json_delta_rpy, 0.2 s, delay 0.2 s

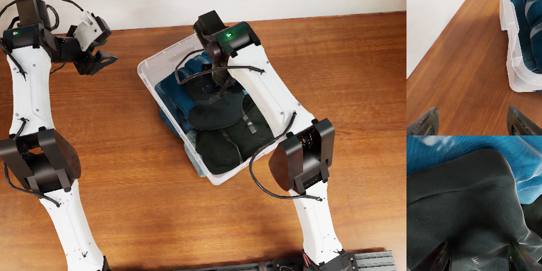R 450 -65 138, 15 -1 -99, -3 -100 0, 41. L 564 221 175, 39 -65 -65, -88 -46 -7, 56. Camera 39 20 903, 35 -3 -94, -8 -100 0

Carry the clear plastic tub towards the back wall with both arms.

{"right": {"position": {"x": -4.4, "y": -0.3, "z": 24.1}, "rotation": {"roll": 1.4, "pitch": -3.3, "yaw": -0.7}, "grip": 0.45}, "left": {"grip": 0.58}}
